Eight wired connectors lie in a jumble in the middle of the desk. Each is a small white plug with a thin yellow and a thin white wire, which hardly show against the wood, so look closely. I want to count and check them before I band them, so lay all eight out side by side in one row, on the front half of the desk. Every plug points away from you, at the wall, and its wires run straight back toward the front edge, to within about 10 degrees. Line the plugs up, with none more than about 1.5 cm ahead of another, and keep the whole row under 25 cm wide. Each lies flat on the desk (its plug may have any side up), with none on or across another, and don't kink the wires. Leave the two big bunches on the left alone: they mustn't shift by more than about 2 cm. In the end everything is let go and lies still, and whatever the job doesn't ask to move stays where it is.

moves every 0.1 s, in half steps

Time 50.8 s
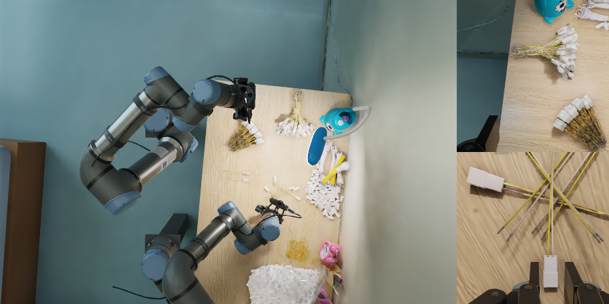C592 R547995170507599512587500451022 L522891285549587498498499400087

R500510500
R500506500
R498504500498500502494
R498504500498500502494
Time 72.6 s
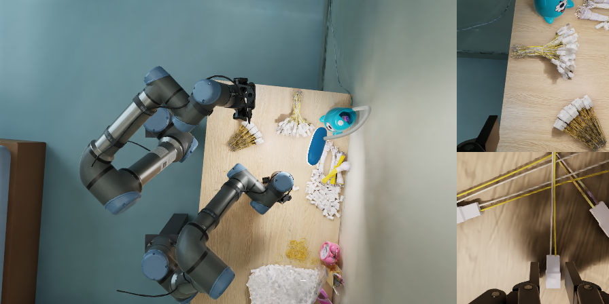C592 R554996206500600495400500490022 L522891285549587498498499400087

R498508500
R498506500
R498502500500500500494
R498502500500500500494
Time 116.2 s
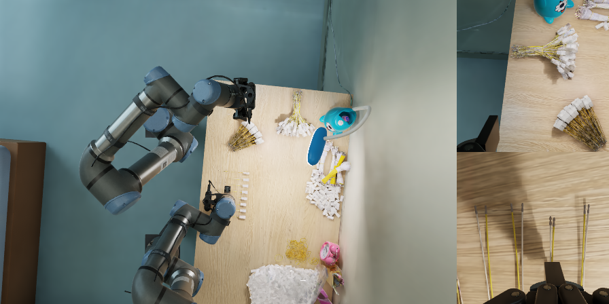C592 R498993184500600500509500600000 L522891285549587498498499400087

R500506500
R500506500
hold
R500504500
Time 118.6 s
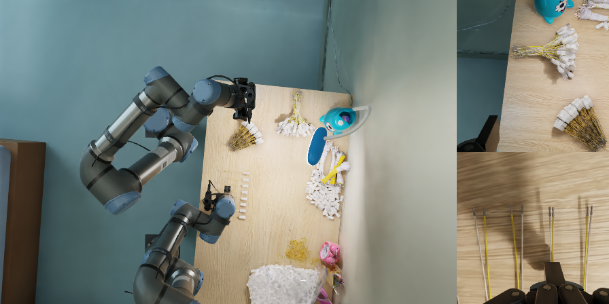C592 R498995184500600500509500600000 L522891285549587498498499400087

R502458502
R502468502
R502484502
hold
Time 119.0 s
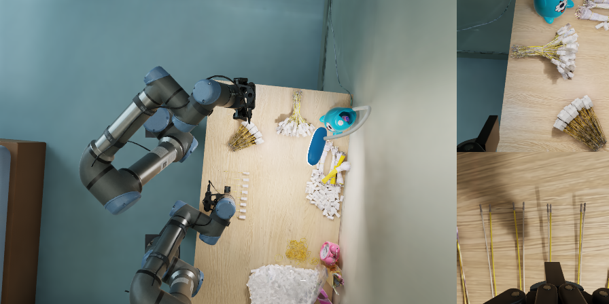C592 R498990184500600500509500600000 L522891285549587498498499400087

hold
R520506501
R558522496
R574532494
R551524493
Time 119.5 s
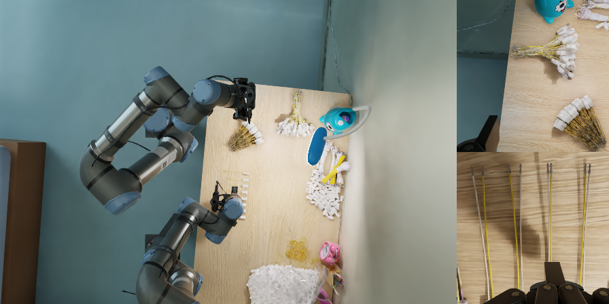C592 R507993183500600500509500600000 L522891285549587498498499400087

R516508498
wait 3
R500502500
R500504500
R500506500
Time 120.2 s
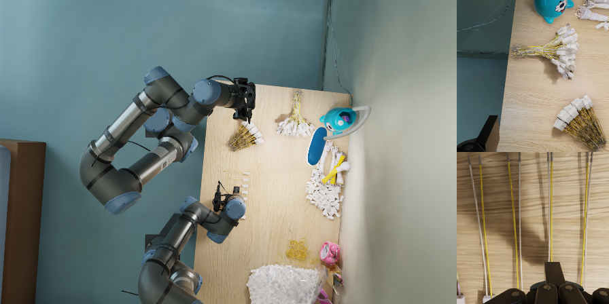C592 R508994183500600500509500600000 L522891285549587498498499400087

R500508500
R498508498
R498508498
R498506498
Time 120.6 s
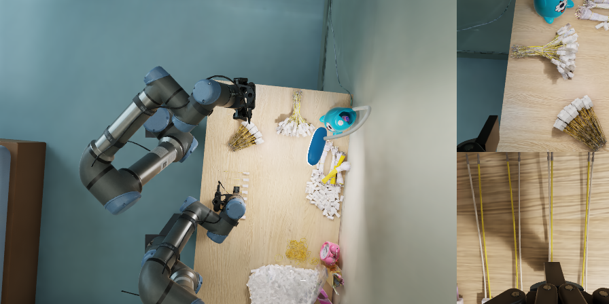C592 R508995183500600500509500600000 L522891285549587498498499400087

R500506500
R500506500
R498508498
R498506498
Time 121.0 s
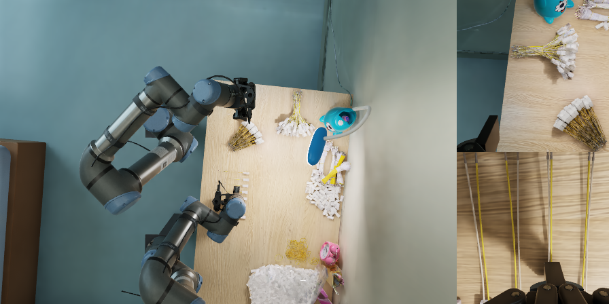C592 R508996183500600500509500600000 L522891285549587498498499400087

R498506498
R500506500
R500506500
R500504500
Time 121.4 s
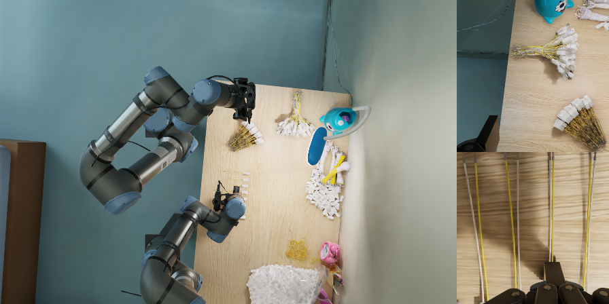C592 R508996184500600500509500600000 L522891285549587498498499400087

R498504498
R500500500
hold
R500498500
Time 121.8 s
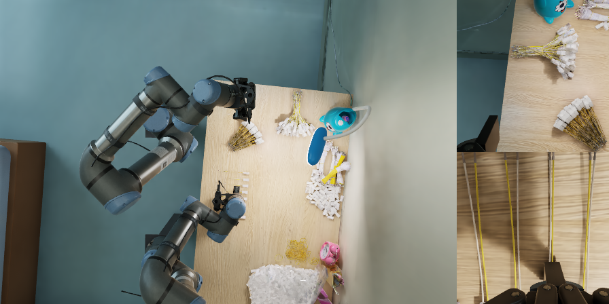C592 R508996184500600500509500600000 L522891285549587498498499400087

hold
R500490500
R500482500
R500468500
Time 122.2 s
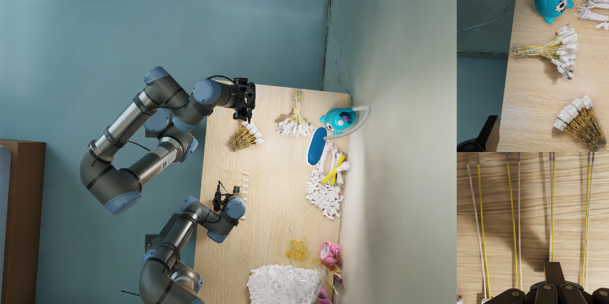C592 R508994183500600500509500600000 L522891285549587498498499400087

R500460500
R500470502
R500486502
hold
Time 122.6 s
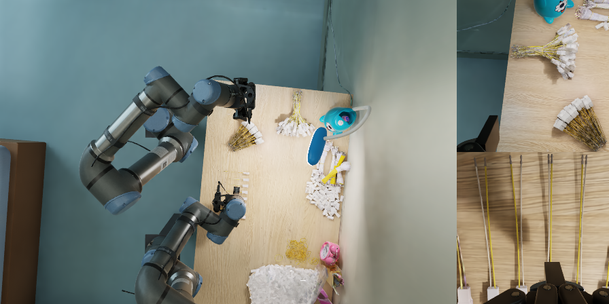C592 R508990183500600500509500600000 L522891285549587498498499400087

hold
R502474498500500500540
R501446496500500500540
R503412493500500500540
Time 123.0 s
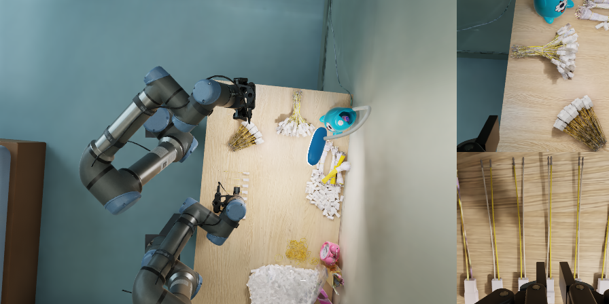C592 R508984183500600500509500600020 L522891285549587498498499400087

R503402492500500500540
R505394491502500500540
R505394489502500500540
R505394491502500500536
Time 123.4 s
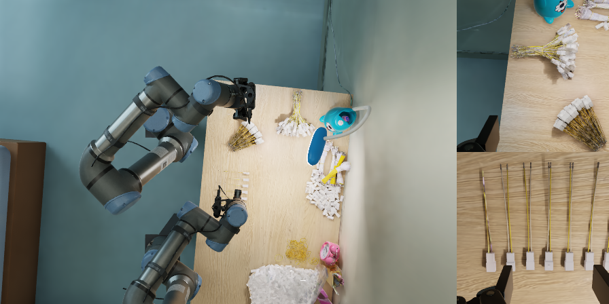C592 R509966182500600501509499600071 L522891285549587498498499400087

R503394490500500500522
R503406492500500500509
R503416492
R503440493
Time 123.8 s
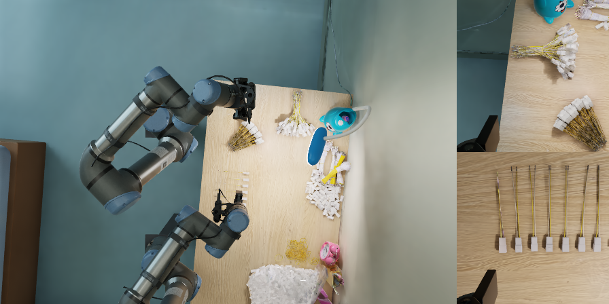C592 R509949180500600501509499600087 L522891285549587498498499400087

R501452496
R499478496
R500488498
hold
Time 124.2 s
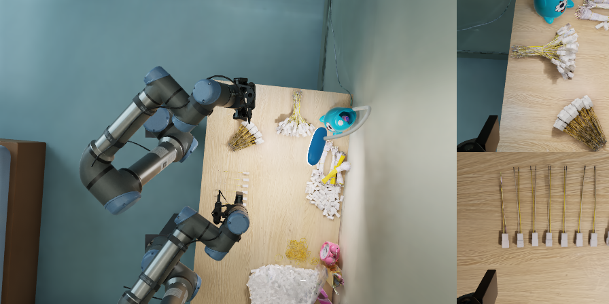C592 R509945180500600501509499600087 L522891285549587498498499400087

hold
hold
hold
hold
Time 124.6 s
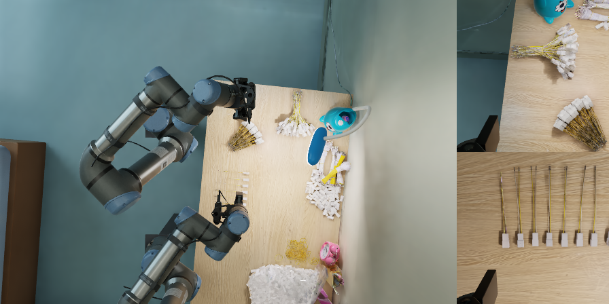C592 R509945180500600501509499600087 L522891285549587498498499400087

hold
hold
hold
hold
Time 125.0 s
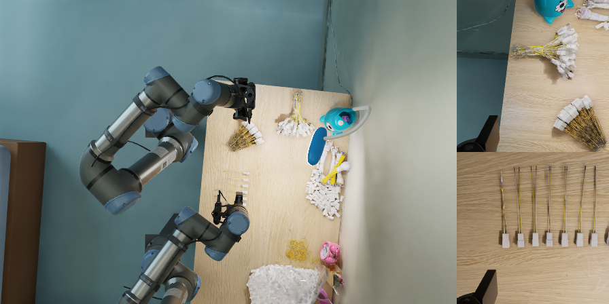C592 R509945180500600501509499600087 L522891285549587498498499400087

hold
hold
hold
hold
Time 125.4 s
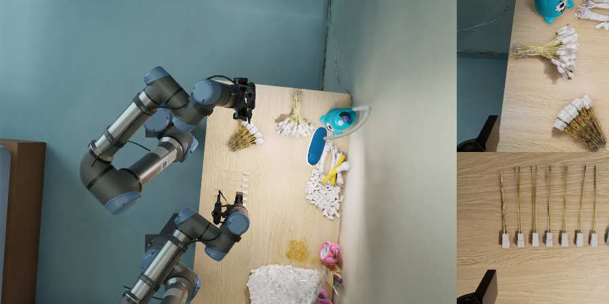C592 R509945180500600501509499600087 L522891285549587498498499400087

done
